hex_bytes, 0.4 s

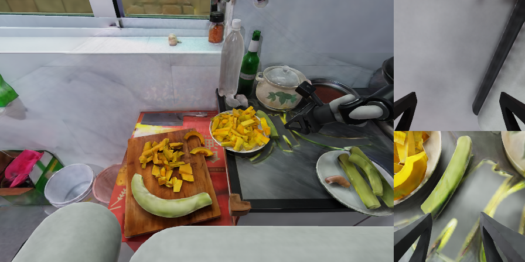R 317 443 474, -47 75 47, 72 2 70, 50. L -319 893 -2, 0 100 0, 97 0 25, 89. Base. Camera 508, 0 71 70, 100 0 0

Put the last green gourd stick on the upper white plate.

94F82B86C72E7159429BF80080080080080080002F8008007FD
